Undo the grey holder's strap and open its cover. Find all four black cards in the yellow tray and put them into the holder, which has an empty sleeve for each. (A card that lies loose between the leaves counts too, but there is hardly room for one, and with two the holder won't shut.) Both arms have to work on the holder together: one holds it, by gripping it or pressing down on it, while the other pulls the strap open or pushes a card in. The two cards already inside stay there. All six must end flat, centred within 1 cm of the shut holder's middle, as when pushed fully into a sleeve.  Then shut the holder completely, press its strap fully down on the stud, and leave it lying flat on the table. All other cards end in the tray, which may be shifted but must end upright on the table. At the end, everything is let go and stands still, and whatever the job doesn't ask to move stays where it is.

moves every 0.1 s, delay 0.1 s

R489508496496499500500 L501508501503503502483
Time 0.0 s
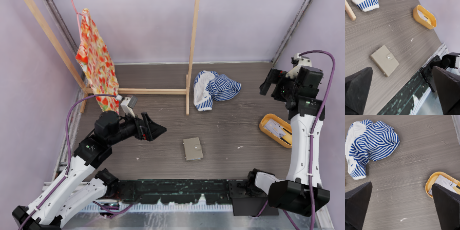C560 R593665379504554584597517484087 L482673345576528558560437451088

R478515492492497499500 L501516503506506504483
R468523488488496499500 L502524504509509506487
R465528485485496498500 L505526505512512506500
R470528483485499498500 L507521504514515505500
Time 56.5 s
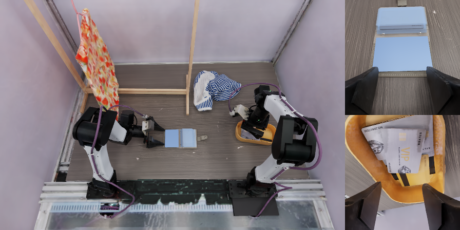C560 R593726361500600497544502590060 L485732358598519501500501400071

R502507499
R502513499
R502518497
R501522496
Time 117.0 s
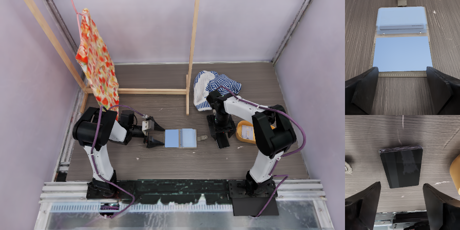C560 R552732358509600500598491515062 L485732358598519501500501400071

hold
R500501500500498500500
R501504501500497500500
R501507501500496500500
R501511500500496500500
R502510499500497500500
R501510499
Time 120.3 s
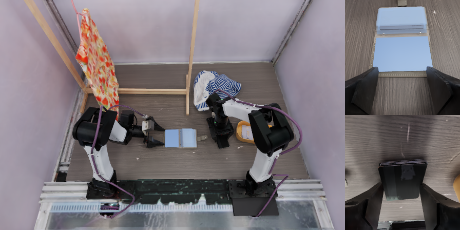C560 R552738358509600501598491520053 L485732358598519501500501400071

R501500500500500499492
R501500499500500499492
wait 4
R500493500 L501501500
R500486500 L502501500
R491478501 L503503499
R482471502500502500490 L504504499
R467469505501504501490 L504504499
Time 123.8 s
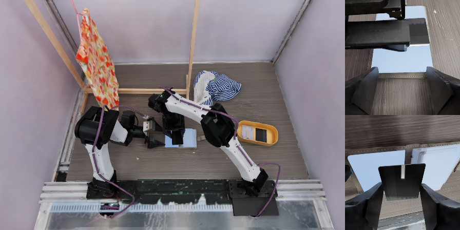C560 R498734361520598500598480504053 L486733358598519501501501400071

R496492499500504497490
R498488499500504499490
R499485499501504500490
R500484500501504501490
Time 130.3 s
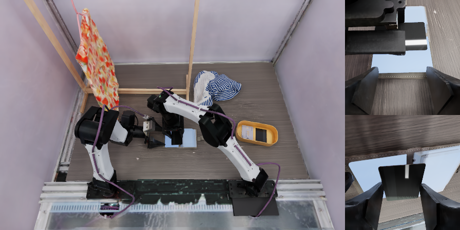C560 R498735361522597499597478501053 L486733358598519501501501400071

hold
R501501500500500499514
R501501500500500499509
R501501500500500499507
R501501499
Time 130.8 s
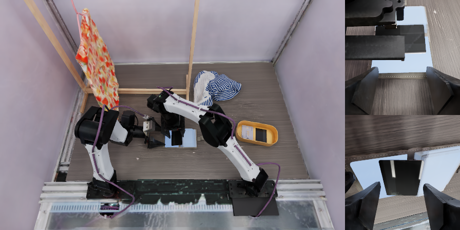C560 R498735361522598500598478500062 L486733358598519501501501400071

R502502499
R501501499
hold
R499502498500500499500 L500500501
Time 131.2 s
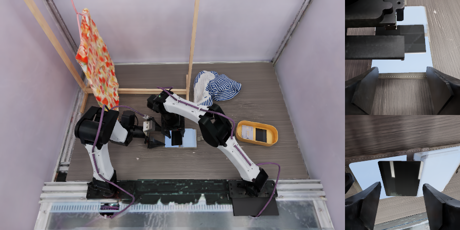C560 R498735361523597499597477501061 L486733358598519501501501400071

R498504497500500498500 L500500502
R498504497 L501503502
R498503498 L501506502
R499501498 L501509502
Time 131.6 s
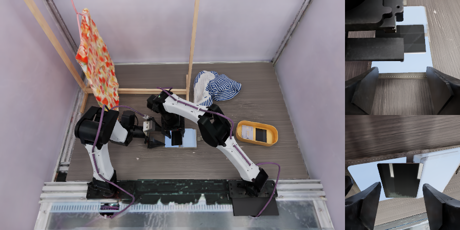C560 R498736361524597499597476501061 L486733358598519501501501400071

R499501498 L500511502
R499501498 L500510502
R499502498 L501506502
R499501498 L500506502
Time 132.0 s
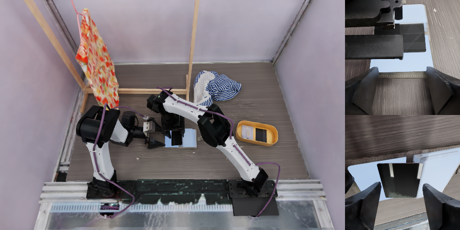C560 R498736361524597499597476501061 L486734358598518500500501400071

R499501498 L500506502
R499501498 L500506502
R499501498 L500506502
R499502498 L500506502
R499502499 L499506502
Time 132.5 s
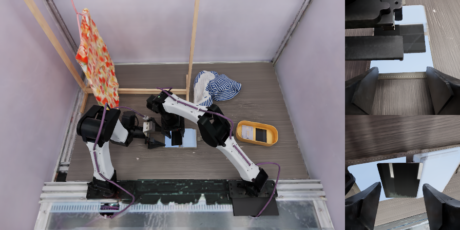C560 R498736361525597500597475500061 L486734358599517499499502400071

R499501499 L499506502499498502500
R499501499 L499506502499497502500
L498506502499497502500
L498505502499498502500
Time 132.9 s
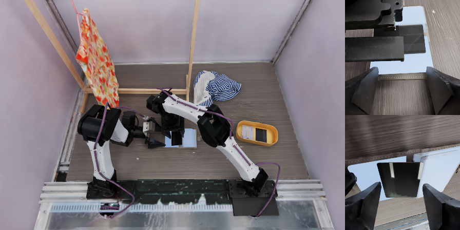C560 R498736361525597500597475500061 L486734358599516499498502400071

L498505501500498502500
L498505501500498502500
L498505501500498502500
L498505501500498502500
L498505501500498502500
L498505501500498502500
L498505501500498502500
L498505501500498502500
L498505501500498502500
R503501499 L498505501500498502500
R508501499 L498505501500498502500
R512500499 L498505501500498502500
R516499499 L498505501500498502500
R518498499 L498505501500498502500
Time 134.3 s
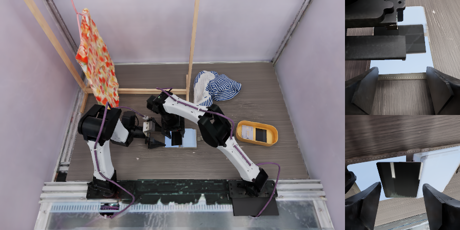C560 R498736361524597500597476500061 L487734358599516499498501400071

R520497500 L498504501500498502500
R522495501 L498505501500498502500
R525494502 L498505501500498502500
R528493502 L498505501500498502500
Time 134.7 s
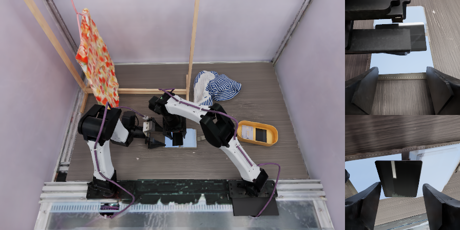C560 R500736360522598500598478499061 L487734358599516499498501400071

R531492502499499496500 L498504501500498502500
R534493502499499495500 L498505501500498502500
R538493502499498494500 L498505501500498502500
R540493502498498493500 L498505501500498502500
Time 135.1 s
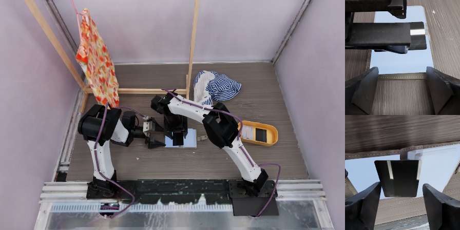C560 R500735360518598501598482498061 L487734358599516499498502400071

R543494502498498492500 L498505501500498502500
R543494502498498490500 L498505501500498502500
R543495502498498489500 L498504501
R542495502498498488500 L498504501500498502500
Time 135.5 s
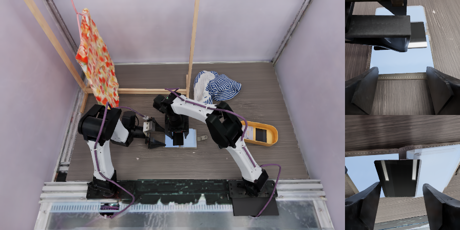C560 R501735360514599501599486498061 L487734358599516499498502400071

R542495502498497487500 L498505501500498502500
R541495502498497487500 L498505501
R539496502498498488500 L498504501
R533495502499498488500 L498504501
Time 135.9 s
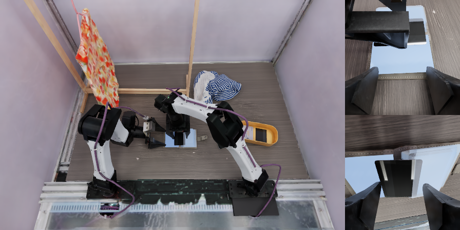C560 R504735360517599500599483499061 L487734358599516499498502400071

R518493502500498493500 L498505501499498502500
R502493503502498497500 L498505501499498502500
R489493502502498500500 L498505501499498502500
R488494502502498501500 L498505501499498502500
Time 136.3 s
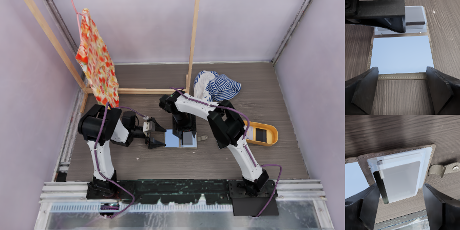C560 R512735360526597497597474499061 L487734358599516499498502400071

R487494503502499502500 L498505501499498502500
R487490502503499503500 L498505501499498502500
R485485502503499503500 L498505501499498502500
R485481502503499503500 L498505500499498502500
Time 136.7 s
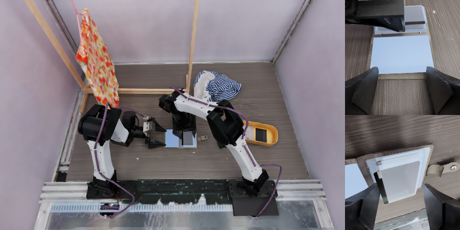C560 R512735360527596497596473500061 L487734358599516499498502400071

R484479502503499503500 L498505501499498502500
R484484501503499504500 L498505501
R485488501503499504500 L498504501
R486492500502500504500 L498505501
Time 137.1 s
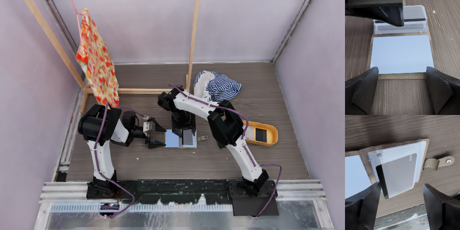C560 R511731361528596497596472500061 L487734358599516499498502400071

R486493501502500504500 L498505501
R486493501502500504500 L498504501
R486493501503500504500 L498504501
R486495501503500504500 L498505500
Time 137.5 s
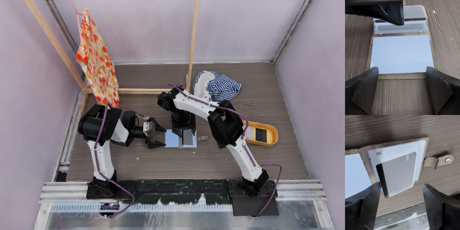C560 R511730361528596498596472500061 L487734358599516499498502400071

R489498500502500504500 L498505501
R492499501501501503500 L498504501
R495500502501501503500 L498505500
R496500503501502502500 L498505501
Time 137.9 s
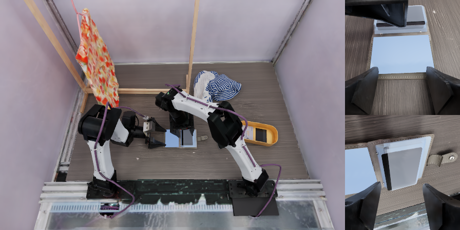C560 R509729360527596499596473502061 L487734358599516499498502400071

R497500502 L498504501
R497500502 L498504500
R497501501 L498504500
R498501500 L498505500
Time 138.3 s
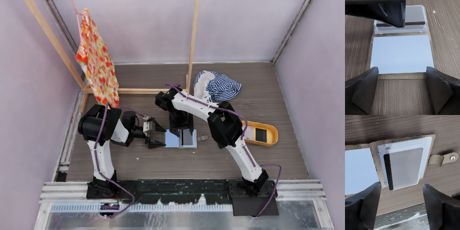C560 R508729361526597500597474500061 L487734358599516499499502400071

L498505501
L498504500
L498504500
L498504500
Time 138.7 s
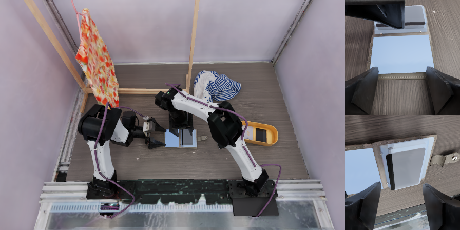C560 R508729361525597500597475500061 L487734358599516499499502400071

L498504500
R502499500500499505500 L498502500
R504498500500499510500 L498499500
R508495499500499517500 L498496500
R509486501501499523500 L498494500
R506478507503498529500 L498494500
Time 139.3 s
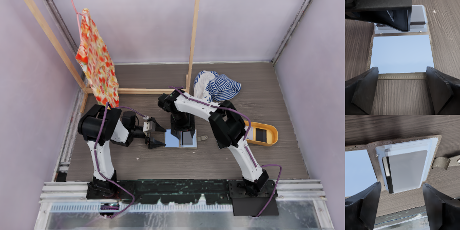C560 R510732358520598496598480499061 L487734358599517499499501400071

R502477509505497532500 L498494500
R501482507504496532500 L498494500
R501487504504495531500 L498494499
R499490504503495528475 L498493499
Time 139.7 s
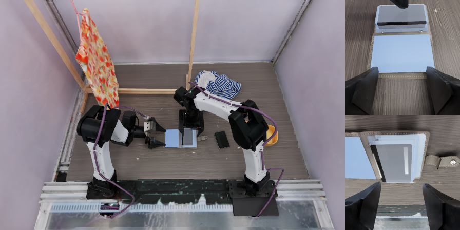C560 R515727359494600496600506496061 L487734359598518500500501400071

R496491505504495525475 L499493499
R493494505505495519482 L499494499
R493498504505494514500 L499494499
R494501502504495509500 L500494498
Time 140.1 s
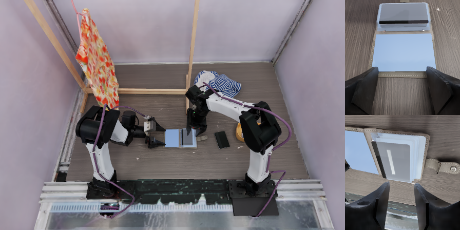C560 R516727360476597497597524495036 L486734359598520502502501400071

R496502503504495507500 L500495498
R498502503504497505500 L501495497500502498500
R499505502503497504500 L501495497501502498500
R500506502503497503500 L502495497501502498500
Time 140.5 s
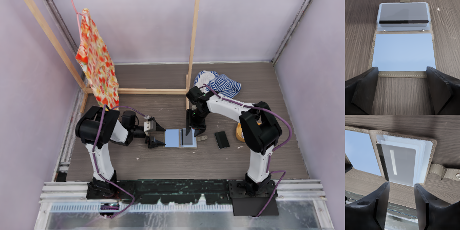C560 R515728360472596498596528497036 L486734359598520502502501400071

R500506501502497503500 L502495498501502498500
R501505501502497503500 L502495499501502498500
R501504500502497502500 L501495500501502498500
R502503500501497502500 L501496500
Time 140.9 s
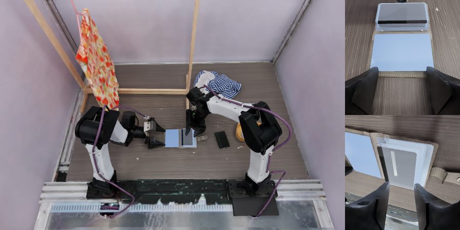C560 R514729360471596499596529498036 L486734358598520502502501400071

R502502500501497502500 L501496501
R502502500501497502500 L501498501
R502502500501498502500 L501498502
R501502499 L501499503
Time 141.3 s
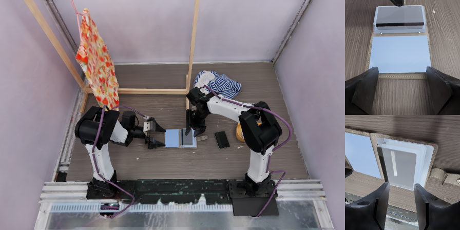C560 R515730360470595499595530498036 L486733358598519500500501400071

L501499503
L500499503
R499497501 L500499503
R500497501 L500499502
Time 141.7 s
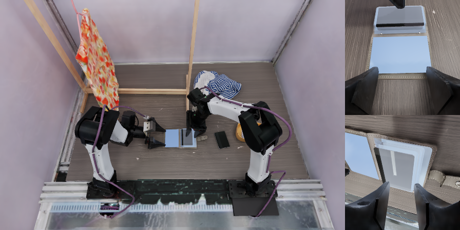C560 R515731360469595498595531500036 L486733358598519500500501400071

R500497501
R500497500
R500497500
R499498499 L496501501
R498500498500502500500 L493501501
R498504498 L490501500500501500500
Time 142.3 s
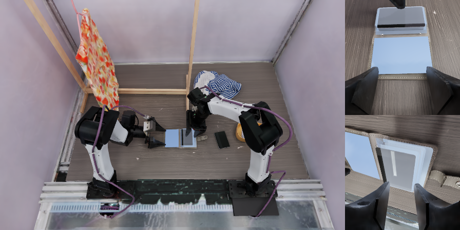C560 R515730360469595499595531500036 L486733358598519501500502400071

R498508498 L489501499
R497508499 L492501496499503500500
R497506499 L496502494499503500500
R497504500 L499503492498503500500
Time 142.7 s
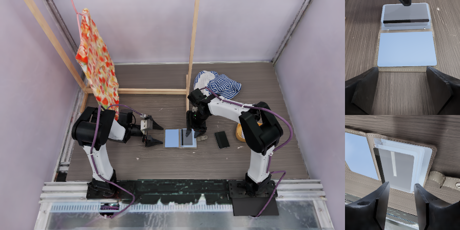C560 R515731360468595499595532500036 L483733360598519502501503400071

R497504499 L500503493
R498504499 L500502494
R498504498 L500504495
R499504499 L500506496
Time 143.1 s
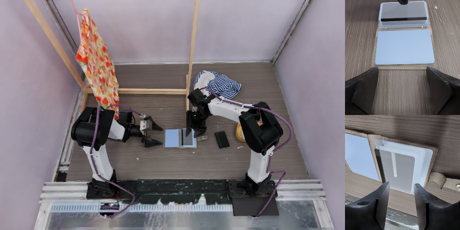C560 R515731360468595500595532500036 L482733359598519500500502400071

R499504499 L500509498
R500504499 L501511498
R500504499 L500511498
R500504499 L500509499
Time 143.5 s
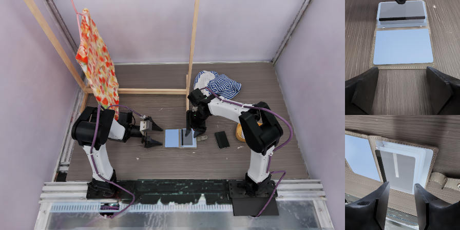C560 R515731360468595500595532498036 L482734359598519500499502400071

R500504499 L500506500
R500503499 L501506500
R500502499 L501506500
L500506500
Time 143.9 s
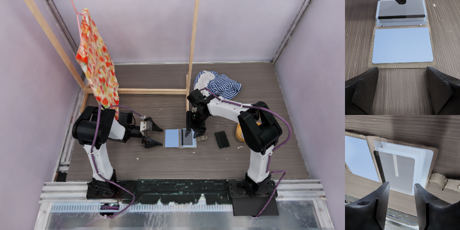C560 R514732360468595499595532498036 L482734359598519499499502400071

L500505499
L500503499
L500503499
L500503500
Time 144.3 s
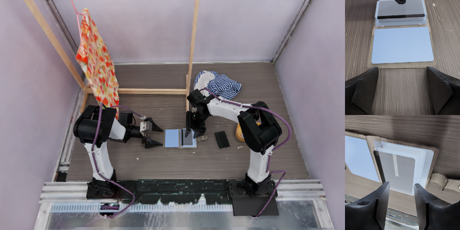C560 R514732360468595499595532498036 L483735359598518499498502400071

L499503500
L499503499
L499503499
L499503499
L499503499
L499503499
L499503499
R501499501 L499503499
L499503499
L499503499
L499503499
L499503499
L499502499
L500502499
L500502499
L499502499
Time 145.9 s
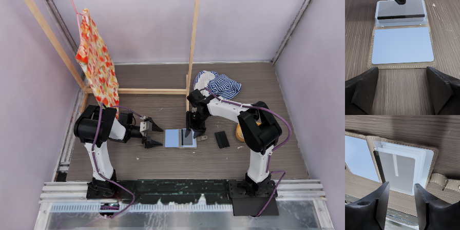C560 R514732360468595499595532498036 L483735359598517499498502400071

L500502499
L500502499
L500502499
L500502499
L500502499
L500502499
R501500500 L500502499
L500502499
L500502499
L500502499
L500502499
L500502499
L500502499
L500502499
L500502499
L500502499
L500502499
L500502499
L500502499
L500502499
L500502499
L500502499
R501500499 L500502499
L500502499
L500502499
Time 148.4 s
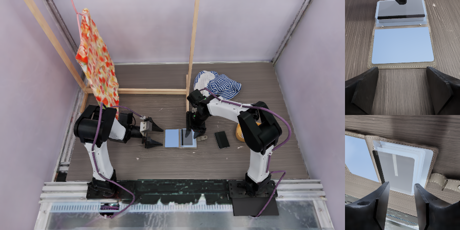C560 R515733360469595499595531498036 L483735359598517499498502400071

L500502499
R500498501 L500502499
R500498501 L500502499
R500498501 L500502499
R500498501 L500502499
L500502499
L500502499
L500502499
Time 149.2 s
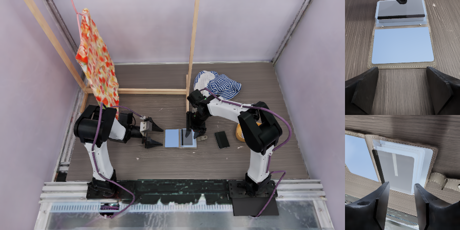C560 R515732359468595499595531498036 L483735359598517499498502400071

L500502499
L500502499
L500502499
R500502501
R500505501 L500502499
R500507501 L500502499
R500509501 L500502499
R500508501 L500502499
R500508501 L500502499
R499507501 L500502499
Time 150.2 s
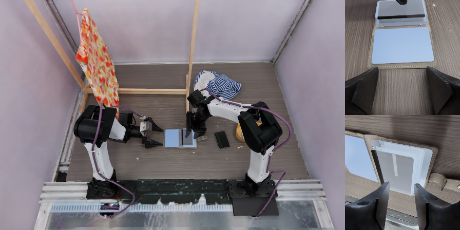C560 R515733359468595499595532499036 L483735359598517499498502400071

R500507501 L500502499
R500506501 L500502499
R500506501 L500502499
R500506500 L500502499
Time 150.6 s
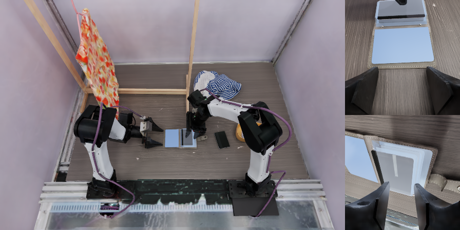C560 R515733359468595499595532499036 L483735359598517499498502400071

R500506500 L500502499
R500505499 L500502499
R500504499 L500502499
R500504499 L500502499
